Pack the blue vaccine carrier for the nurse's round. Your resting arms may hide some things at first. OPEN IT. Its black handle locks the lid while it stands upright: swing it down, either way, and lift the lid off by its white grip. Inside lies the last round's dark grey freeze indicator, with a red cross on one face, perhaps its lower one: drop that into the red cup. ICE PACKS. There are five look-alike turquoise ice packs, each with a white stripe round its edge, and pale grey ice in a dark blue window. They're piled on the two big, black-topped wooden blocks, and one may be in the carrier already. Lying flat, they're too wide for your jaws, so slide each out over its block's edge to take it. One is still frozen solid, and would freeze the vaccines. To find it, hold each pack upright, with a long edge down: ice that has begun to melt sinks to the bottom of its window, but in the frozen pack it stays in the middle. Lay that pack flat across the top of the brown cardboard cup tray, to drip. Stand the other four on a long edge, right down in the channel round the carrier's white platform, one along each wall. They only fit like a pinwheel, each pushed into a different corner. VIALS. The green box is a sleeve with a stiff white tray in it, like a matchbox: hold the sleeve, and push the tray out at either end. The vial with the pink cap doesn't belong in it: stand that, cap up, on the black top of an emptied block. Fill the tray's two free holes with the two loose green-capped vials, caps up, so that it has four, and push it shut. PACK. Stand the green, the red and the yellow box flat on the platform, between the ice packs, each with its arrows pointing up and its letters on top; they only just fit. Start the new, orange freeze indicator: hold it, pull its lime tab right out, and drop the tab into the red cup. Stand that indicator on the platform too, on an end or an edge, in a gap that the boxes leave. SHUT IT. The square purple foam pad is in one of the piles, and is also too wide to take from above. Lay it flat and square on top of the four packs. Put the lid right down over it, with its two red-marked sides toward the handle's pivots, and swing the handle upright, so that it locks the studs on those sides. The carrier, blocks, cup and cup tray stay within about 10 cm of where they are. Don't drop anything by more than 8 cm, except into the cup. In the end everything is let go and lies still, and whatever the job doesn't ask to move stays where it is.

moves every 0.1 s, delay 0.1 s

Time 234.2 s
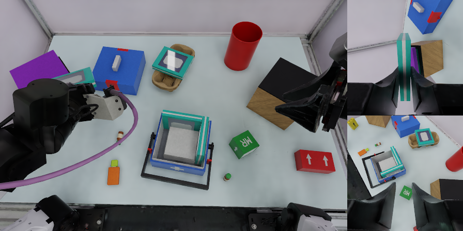C563 R553596303425538554558500581034 L442612321505552585514584448020

L575525444454517494490
L578523444455518493490
L579523442455519493490
L582522440455520493490
L581522442456521493490
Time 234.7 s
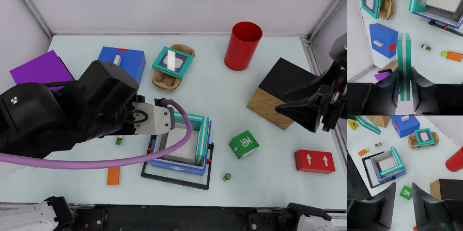C563 R553596303425538554558500581034 L474615305527583548504549413020

L579522443458521493490
L567522449463518494490
L557521454468517496490
L539518464476513498490
L525516473483510500490
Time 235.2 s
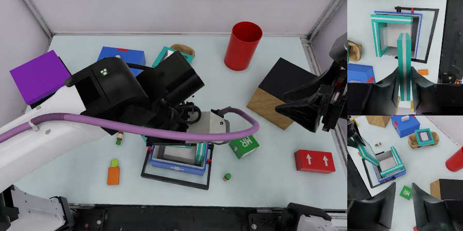C563 R553596303425538554558500581034 L503621292541591504486510401020

L512512479488506501490
L505508483491505501490
L503506485493504501490
L502506485494504501490
L502506486494504501490
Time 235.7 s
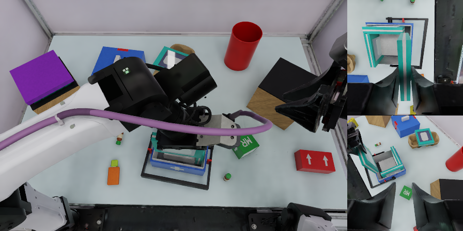C563 R553596303425538554558500581034 L505623290541591498484505401020

L502506486494504502490
L501506487494503502490
L500506491496502502490
L500504496497501501490
hold
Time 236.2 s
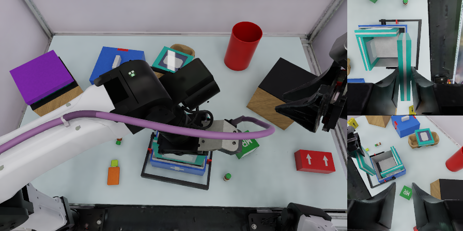C563 R553596303425538554558500581034 L506624287540591493482500402020

hold
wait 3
L503506504501501497490
L506511507502501493490
L506522507502501495490
L504524508502501496490
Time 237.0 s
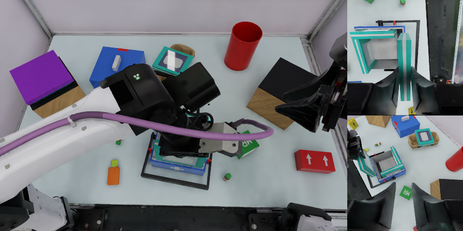C563 R553596303425538554558500581034 L506628286539591490481497402020

L504514512504501495490
L504507515504501494490
L502501516504500495490
L500499515503500496490
L500498511502500497490
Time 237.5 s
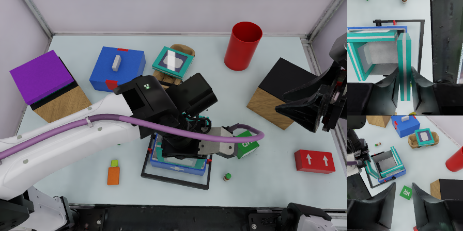C563 R553596303425538554558500581034 L507635288539591490481497402020

L500498508502501497490
L500498506502501497490
L500498505502501498490
L500498505
L500499505
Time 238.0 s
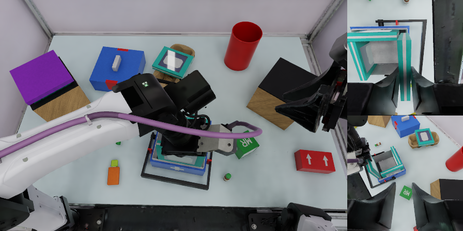C563 R553596303425538554558500581034 L507635289540591490481498402020

L500498505
L500499504
L500499502
hold
hold
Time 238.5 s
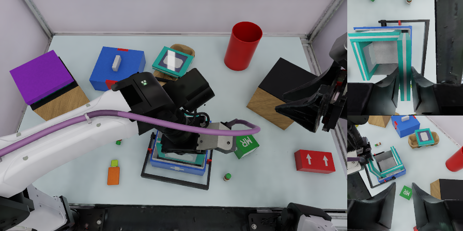C563 R553596303425538554558500581034 L507635291541591491481499402020

L499498499
L499498499
L499498499
L499498499
L499498499
L499498499
L499498500
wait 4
L502503502501500499490
L504506503501499498490
L504511503
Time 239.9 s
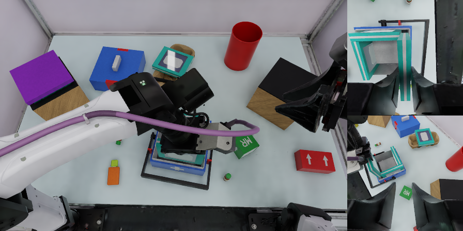C563 R553596303425538554558500581034 L507635291542591491480500402020

L505515504
L506518503
L507519502
L509519501
L511518500
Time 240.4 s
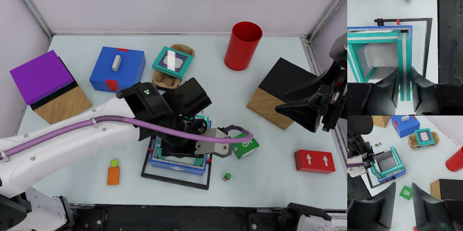C563 R553596303425538554558500581034 L506643290541591491480499402020

L512521500502499497490
L511525501501499497490
L509528501
L509528500501499499490
L508522499500499500490
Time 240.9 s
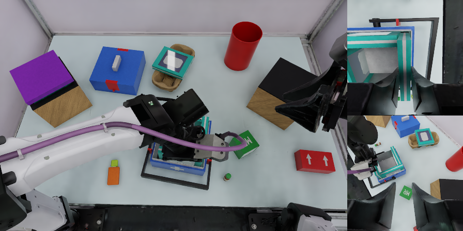C563 R553596303425538554558500581034 L507652291542590492481500402020

L506517498
L505513499
L504512498
L504509499
L504508499
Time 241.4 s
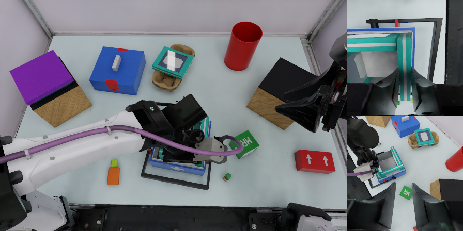C563 R553596303425538554558500581034 L507654290543590492481501402020

L503508498
L503508498
L503508499
L502508499
L500507500
L500503500
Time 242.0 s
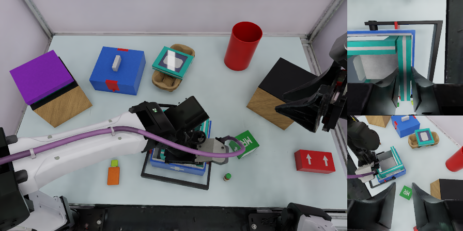C563 R553596303425538554558500581034 L508656290543590492481500402020

hold
L499502500
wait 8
L499501500500501501515
L499501500500500501515
L499501500500500501514
hold
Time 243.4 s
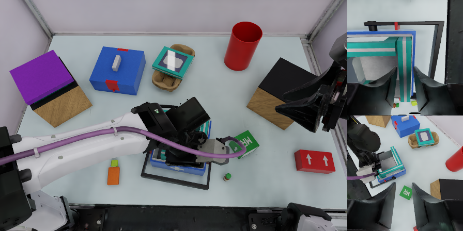C563 R553596303425538554558500581034 L508657290542590492481500402033

L499497500
L500496500
L500496500
L500493500
L500489500
L498479499
L497469498499501500500
L498456499
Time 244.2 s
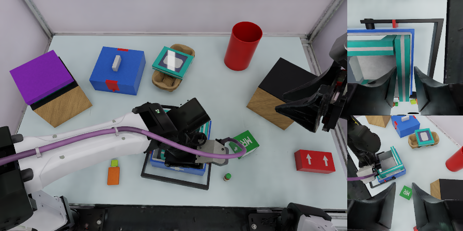C563 R553596303425538554558500581034 L507656290540591491481499402034

L499448498
L499456498500501498500
L499467497
L496481496
L497486496
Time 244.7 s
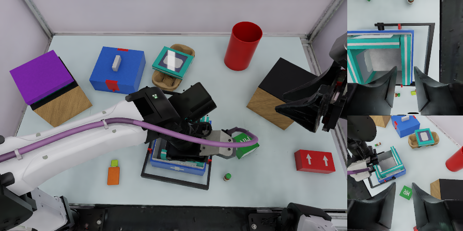C563 R553596303425538554558500581034 L508644290540591491481499402034

L499488498
L500487499
L502487499501501497500
L502487500501501497500
L502488500501501497500
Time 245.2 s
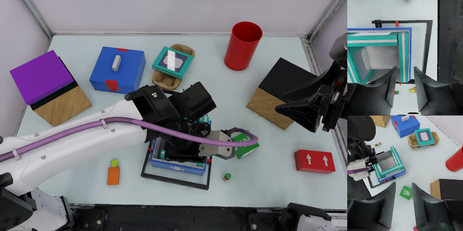C563 R553596303425538554558500581034 L508644290539591491481498402034

L501491499501501497500
L500494499
L500496499
hold
L500503499
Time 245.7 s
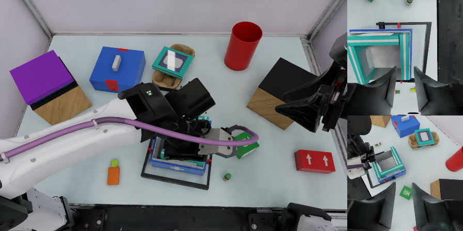C563 R553596303425538554558500581034 L508640290542590492481500402034

L500503499
L500503500
L500503500
L500503500
L500503500
L500503500
L500503500
L487499506500493502505
L473495512500486503505
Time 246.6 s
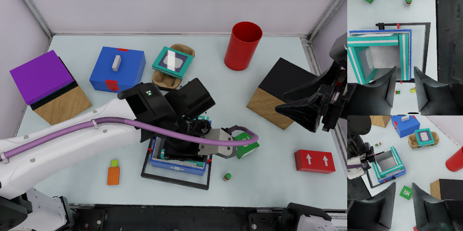C563 R553596303425538554558500581034 L508640290542590491480500402034

L451484527501473502500
L433471539502462501500
L422464548504455499500
L418464551505453499500
L417472550504452500500
